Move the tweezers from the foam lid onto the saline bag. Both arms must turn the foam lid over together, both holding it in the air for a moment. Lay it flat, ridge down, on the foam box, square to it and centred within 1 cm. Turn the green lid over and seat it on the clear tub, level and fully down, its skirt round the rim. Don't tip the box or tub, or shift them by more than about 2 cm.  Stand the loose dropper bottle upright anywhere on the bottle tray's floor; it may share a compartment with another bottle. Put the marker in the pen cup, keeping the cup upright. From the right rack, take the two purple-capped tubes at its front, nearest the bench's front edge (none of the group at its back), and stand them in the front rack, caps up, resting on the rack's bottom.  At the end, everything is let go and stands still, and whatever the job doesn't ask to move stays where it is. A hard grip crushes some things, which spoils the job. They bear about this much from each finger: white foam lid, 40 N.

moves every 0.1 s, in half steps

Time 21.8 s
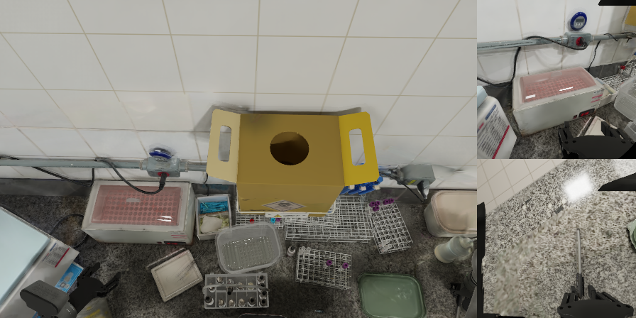C562 R675797280524596488413526541026e623708249 L404744293532560573592497462062e401734209

R501506502
R502506499
R501506502
R501506502
R501508502
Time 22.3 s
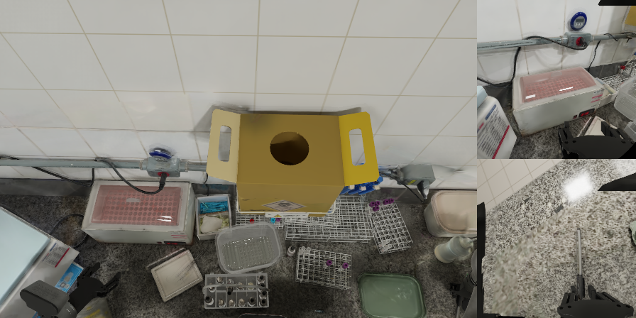C562 R676799280524596488413526541026e623709250 L404744293532560573592497462062e401734209

R501508502
R501506502
R501506502
R500508500
R500500500
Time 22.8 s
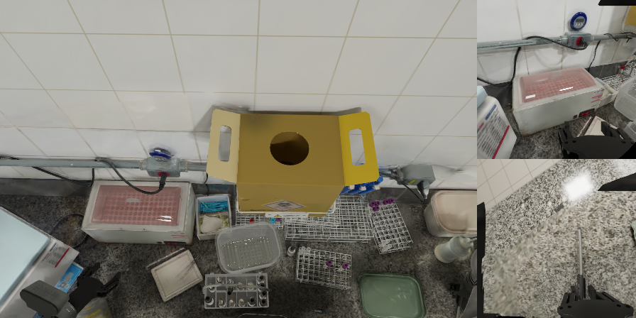C562 R676800280524596488413526541026e623709250 L404744293532560573592497462062e401734209

hold
R500498500
hold
R500502500500500500491
R500504500500500500491
R500506500500500500485
R500506500500500500490
R500504500500500500486
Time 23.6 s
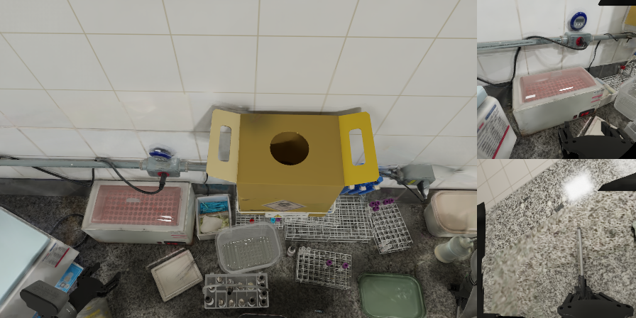C562 R676800280524596488413526542012e623710250 L404744293532560573592497462062e401734209

R500502500500498500488
R498502501500498500489
R498502501500500500489
R500502500501500502489
hold
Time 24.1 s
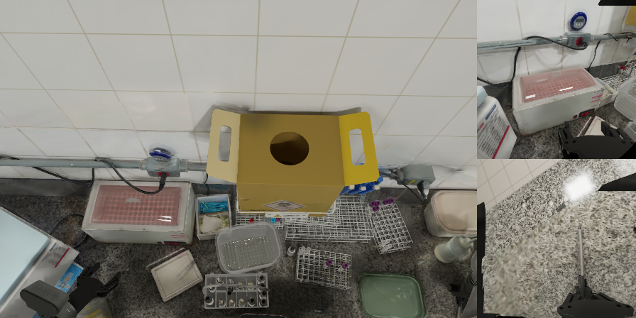C562 R677800279524596488413527541012e623710250 L404744293532560573592497462062e401734209

R497502503
R495502505
R495502504
R497502503
hold
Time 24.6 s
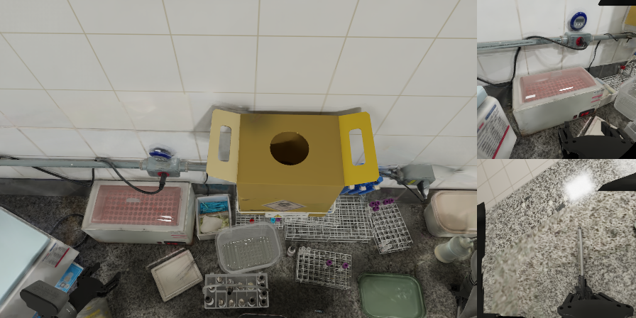C562 R677800280524596488413527541012e623709250 L404744293532560573592497462062e401734209

hold
R504460505502500499490
R509418508503500497490
R536388517510504491490
R552384523513506488490
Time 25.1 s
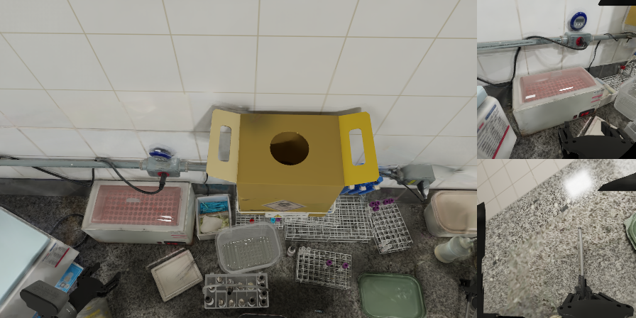C562 R680785282526596492414527543012e624702247 L404744293532560573592497462062e401734209

R563384540524506481490
R569388551532508474490
R577392545541510470490
R581394543548512465490
R583402537554512464490
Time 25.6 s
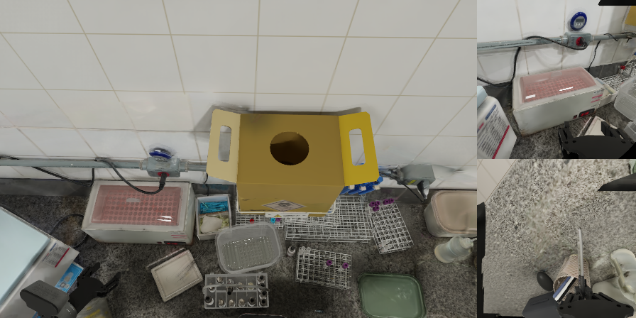C562 R696759298549584523425527561012e626692234 L404744293532560573592497462062e401734209

R581410535556510463490
R579420528559508465490
R573426529563506465490e497544424
R568444526564502469490e497584438
R560462527563500472490
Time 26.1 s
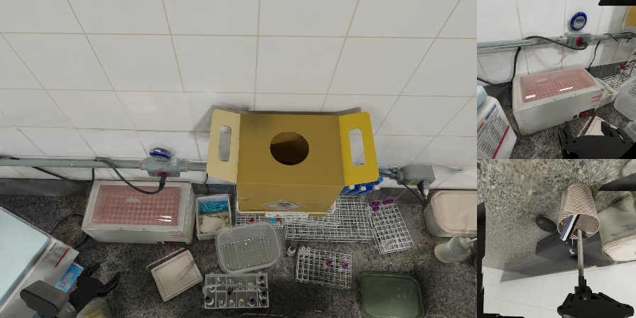C562 R713738309570541559434505575012e626700216 L404744293532560573592497462062e401734209

R547484520552500479490
R534504517543498484490
R518512513528498490490
R507520509513498494490
R505508503
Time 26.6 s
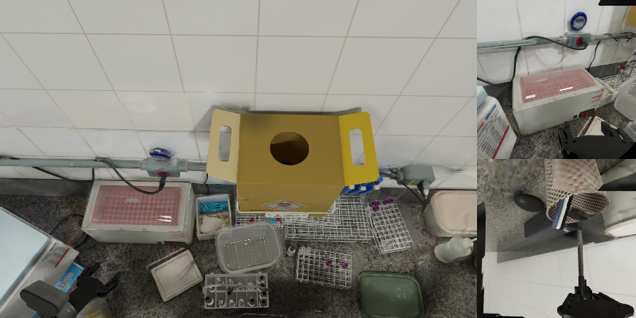C562 R718739313572516568433490573011e623722216 L404744293532560573592497462062e401734209

R505504496
R505498496
R505498496
R505498496
R505500496
R505500496
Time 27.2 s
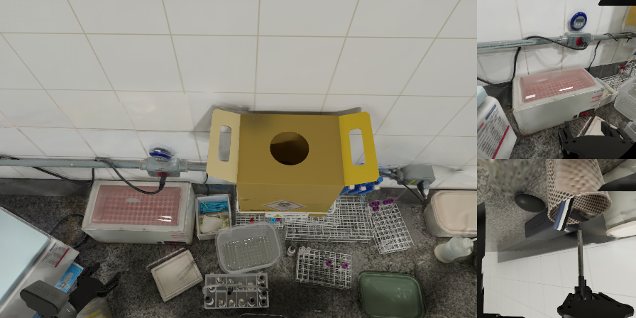C562 R718739313572516568433491573011e622723217 L404744293532560573592497462062e401734209

hold
hold
hold
R496534499
R489570499
R485600498
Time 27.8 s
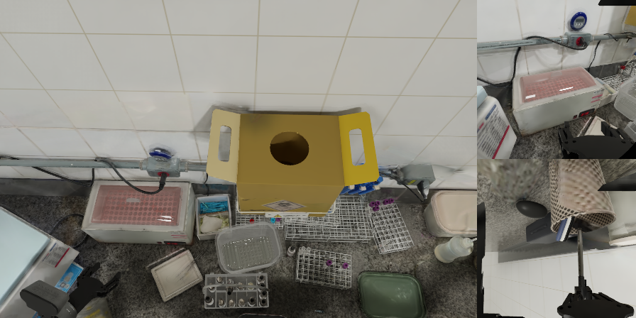C562 R718747312572515567433492574011e620728218 L404744293532560573592497462062e401734209

R483596499
R484582501
R484576501
R488558501
R488546501
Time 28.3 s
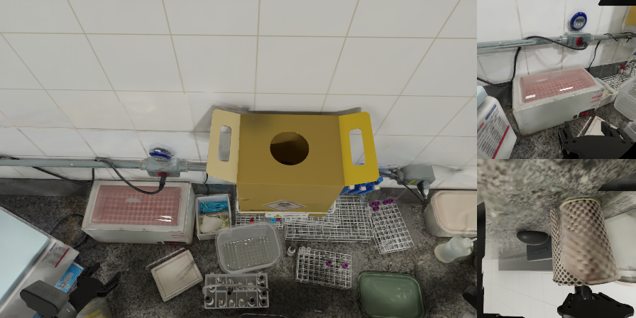C562 R715765311572515567433492574011e615737222 L404744293532560573592497462062e401734209

R490528503
R494520502
R498510501
R496506501
R497504503
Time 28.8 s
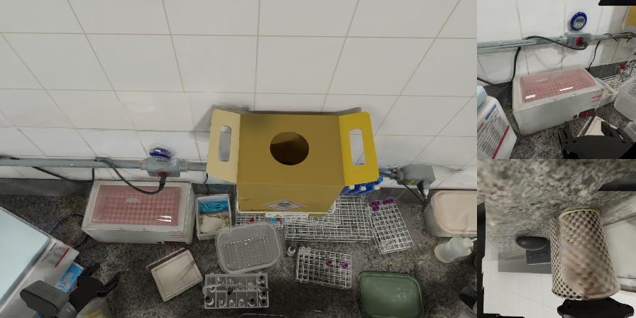C562 R714768312572515568433491574011e614739224 L404744293532560573592497462062e401734209

hold
hold
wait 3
R499500498500500500514
R499500498500500500513
R500500500500500500510
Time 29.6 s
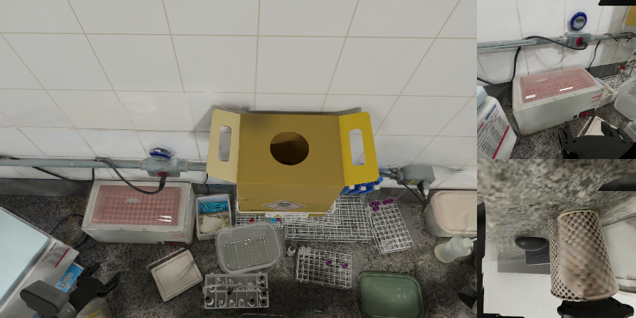C562 R714768312572515568433491574022e614739224 L404744293532560573592497462062e401734209

hold
hold
hold
hold
R473484479502500506500
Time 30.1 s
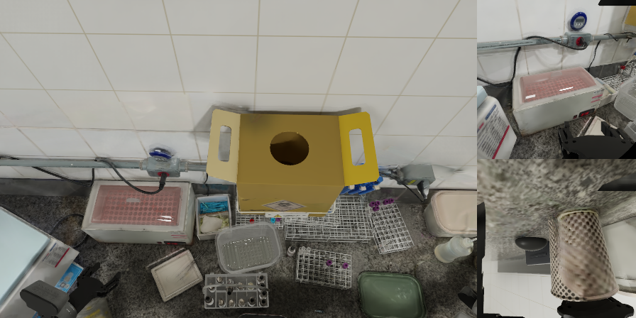C562 R713767312572516568432491573022e614739222 L404744293532560573592497462062e401734209

R447470459501500512500
R432478444502504530500
R424490447503506547500
R407486464505506561500
R400486470503508570500
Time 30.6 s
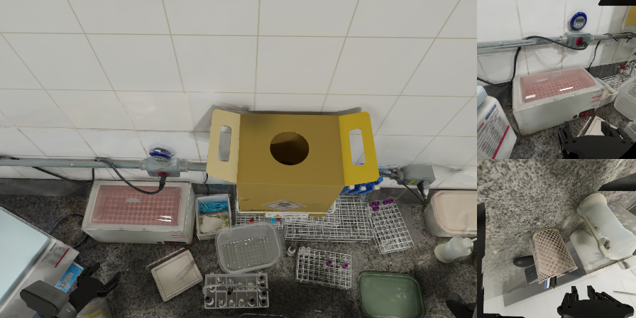C562 R692761303563539567444462574022e611735203 L404744293532560573592497462062e401734209

R388486480502512572500
R383490483499516571500
R376494488494520568500
R373492491492522567500
R366490497493522562500
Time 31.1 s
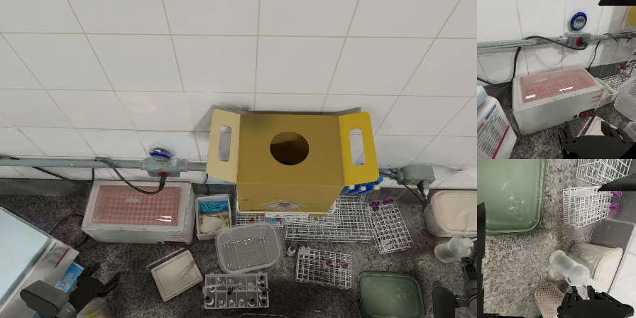C562 R660760299538573557494441580022e619722205 L404744293532560573592497462062e401734209

R364492497490524559500
R362496498486524554500
R363496500487524549500
R362502498485524544500
R362504498482522540500
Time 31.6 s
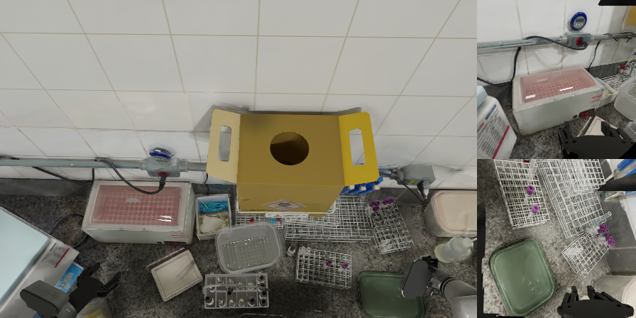C562 R625760298511591541542459581022e625712220 L404744293532560573592497462062e401734209

R363504500483520534500e508486581
R363506500484520532500e503492582
R361510502485516527500
R363512502486514525500
R364514503487512520500
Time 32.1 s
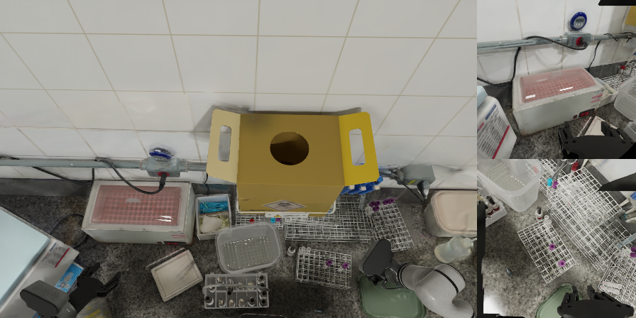C562 R591764297493596527566484574022e625710241 L404744293532560573592497462062e401734209

R361520502488510518500
R360522507492508515500
R361524508491506513500
R371530516494502510500
R379534520496500507500
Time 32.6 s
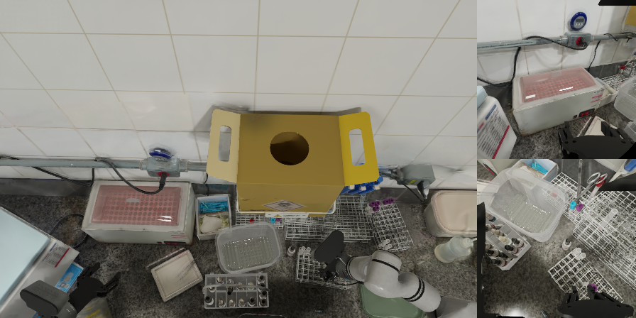C562 R558771299484597519573498568022e614713264 L404744293532560573592497462062e401734209

R403534524
R422530526501498504500
R451522518
R470514513
R490506507
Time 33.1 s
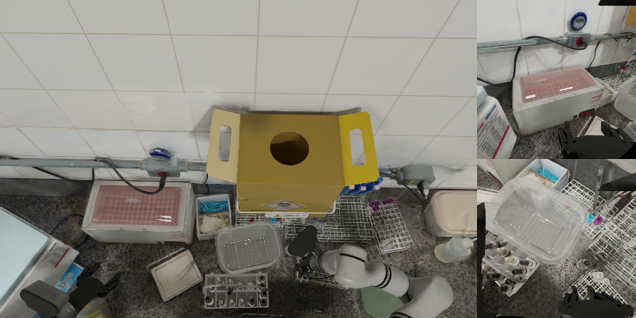C562 R544777304482596519573500568022e604718274 L404744293532560573592497462062e401734209

R496502501
hold
hold
R491506521
R483512542
R477514550
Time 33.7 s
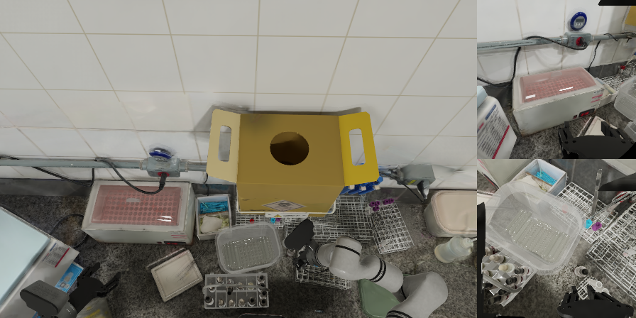C562 R542779310482597519573500568022e601719276 L404744293532560573592497462062e401734209

R477516544
R483522534
R486526525
R492522515
R494516508
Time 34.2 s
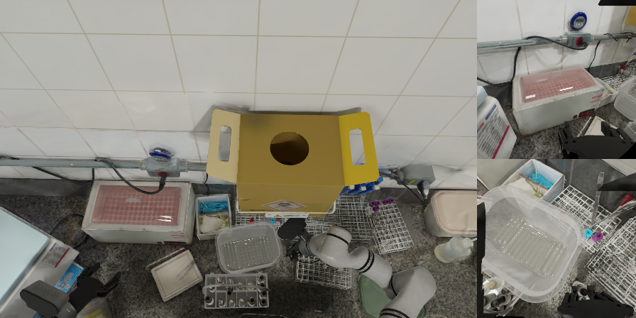C562 R539784317482596519573500568022e597721278 L404744293532560573592497462062e401734209

R499508502500500500477
R500504500498500501477
R502502499498502501487
R499500498500502500489
R498500499500500500489
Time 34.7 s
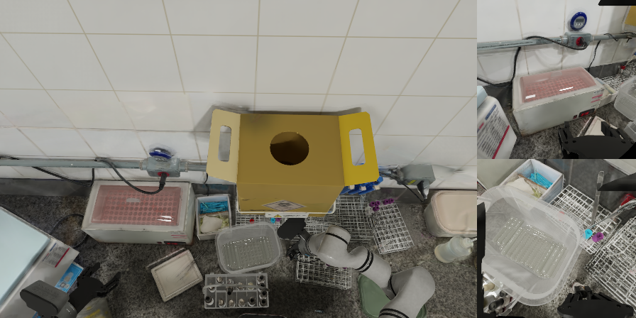C562 R539784317482596519573500568012e597721278 L404744293532560573592497462062e401734209

R499502498500500500489
hold
hold
hold
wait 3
R496484485
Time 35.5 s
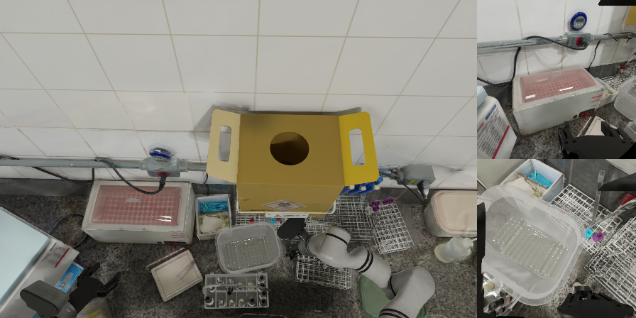C562 R539784316482597519574500567012e597721278 L404744293532560573592497462062e401734209

R492470471
R489460453
R489458441
R488444437
R487430441
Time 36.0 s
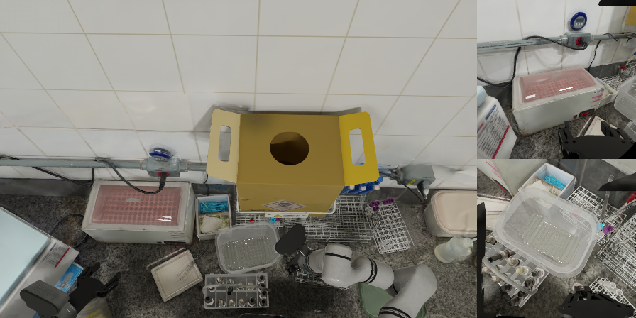C562 R535773302482597519574501567012e595715281 L404744293532560573592497462062e401734209

R473416456502508499490
R462406467499514498490
R434406481501522498490e419384544
R418414488501530498490e403374532
R396428494504532499490
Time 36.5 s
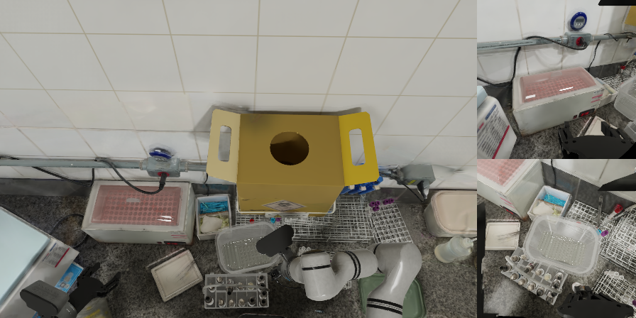C562 R521752296488597521588501547012e576694289 L404744293532560573592497462062e401734209

R384442496504532499490
R376464494502526499490
R374476494502524499490e370448475
R374496494502520499490e376462465
R370506496504516501490
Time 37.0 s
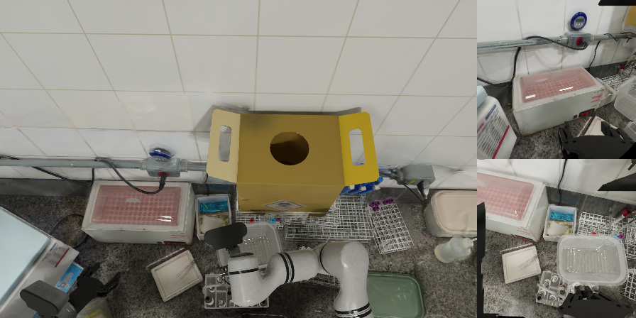C562 R490746296494597524597501523012e545681286 L404744293532560573592497462062e401734209

R386532495502512499490
R400550493502508499490
R434564494
R455572494
R479566498
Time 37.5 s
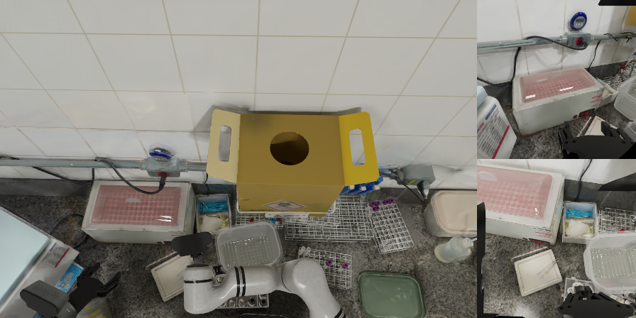C562 R471760295495596526598500518012e527687278 L404744293532560573592497462062e401734209

R493558498
R500540500
R500526500
R498510501
hold
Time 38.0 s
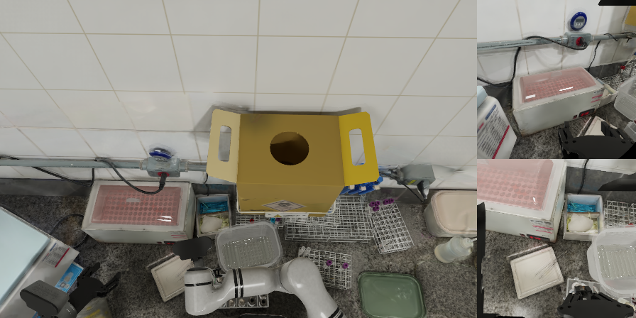C562 R471768295495597526598500518012e527691279 L404744293532560573592497462062e401734209

hold
hold
R499506502
R501514504
R503518503
R501518502
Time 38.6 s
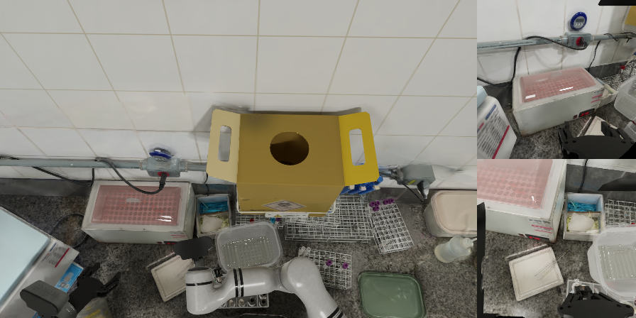C562 R471770296495596526598500518012e527693280 L404744293532560573592497462062e401734209

R499516498
R501518496
R499518496
R499518498
R499518498
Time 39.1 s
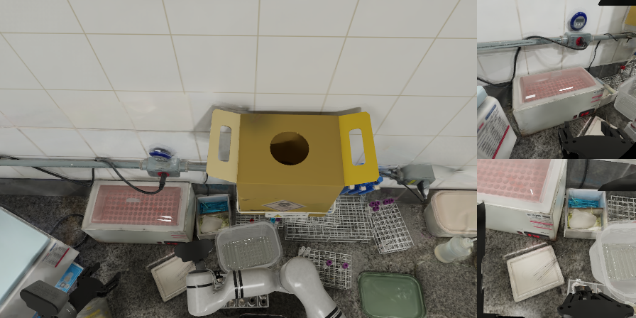C562 R471775295495596526598500518012e527695280 L404744293532560573592497462062e401734209

R501518498
R499518498e500498500
R500518500e499496498
R498516501
R500516500
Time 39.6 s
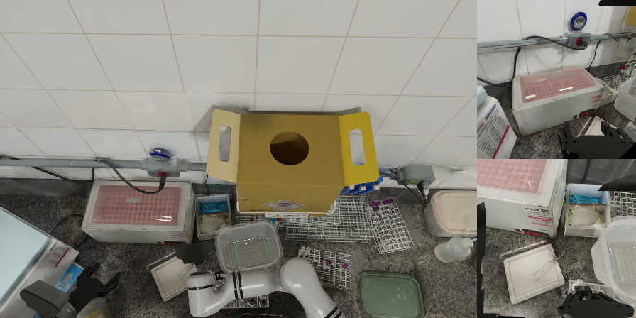C562 R471779295495596526598500518012e527696280 L404744293532560573592497462062e401734209

R502518499
R500518500
R500516500
R499516498
R500512500e498492499
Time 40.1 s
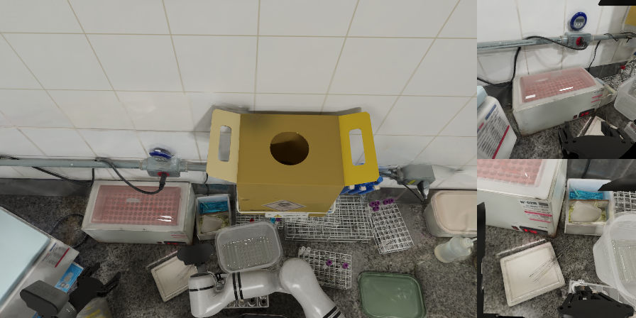C562 R471784295495596526598500518012e527698280 L404744293532560573592497462062e401734209

R500508500e497490497
hold
hold
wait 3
R500500500500502500514
R500498500500502500508
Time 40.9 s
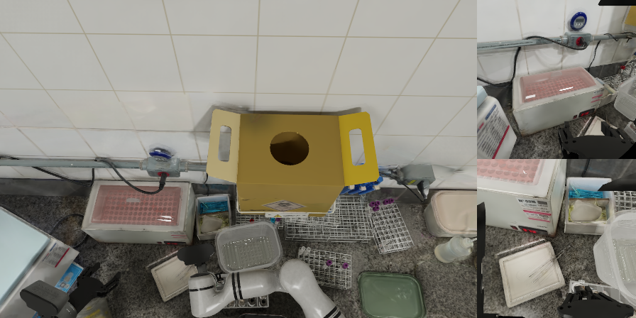C562 R471784295495596526598500517016e527697280 L404744293532560573592497462062e400733209

R500498500500500500505
hold
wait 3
R502460499500498500500 L525524501478506517500
R506422498501496502500 L549548503455514533500
R518402505502482508500 L564558505448522542500
